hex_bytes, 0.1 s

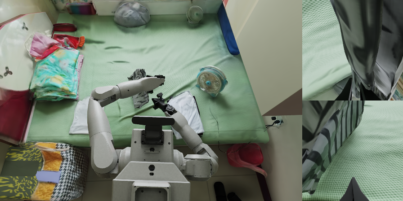R 30 1347 706, -63 37 69, 78 27 56, 0. L -23 1238 828, -49 72 49, -87 -48 -15, 10. Camera 1468, 1 89 46, 100 -1 0

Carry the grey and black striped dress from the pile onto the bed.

7F180E7FF7FC7EE800FFF7F77D88027D080C816FFF
